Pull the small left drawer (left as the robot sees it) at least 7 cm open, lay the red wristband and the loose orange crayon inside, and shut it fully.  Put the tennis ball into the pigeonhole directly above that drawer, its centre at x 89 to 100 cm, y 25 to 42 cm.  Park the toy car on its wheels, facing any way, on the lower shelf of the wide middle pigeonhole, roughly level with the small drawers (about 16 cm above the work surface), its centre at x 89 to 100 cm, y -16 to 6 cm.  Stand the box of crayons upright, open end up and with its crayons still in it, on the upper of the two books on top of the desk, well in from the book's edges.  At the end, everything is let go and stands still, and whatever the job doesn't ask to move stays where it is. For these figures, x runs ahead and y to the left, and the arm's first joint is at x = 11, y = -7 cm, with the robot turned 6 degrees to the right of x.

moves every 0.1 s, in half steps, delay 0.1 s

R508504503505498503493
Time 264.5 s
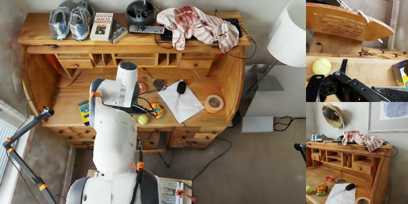C563 R459737349481595477403478493089e477628253

R515508502513494506493
R526514504520492510495
R533516504526490514500
R541516502533488519500
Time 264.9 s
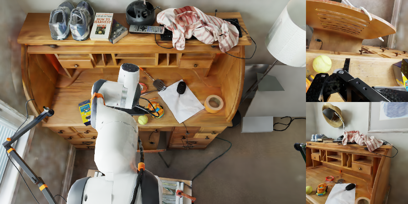C563 R461739350480596480403477489082e477629252

R544514502540484523500
R549516500544484523500
R550516499548482525500
R550518499549482524500
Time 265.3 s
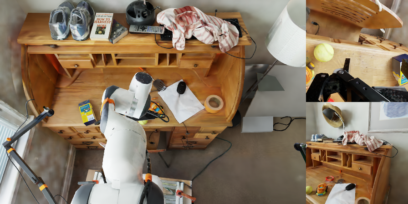C563 R468743351471596494407471477082e480629247

R549518500549482524500
R549522509547482523500
R548524518546482522500
R549532531540482518500
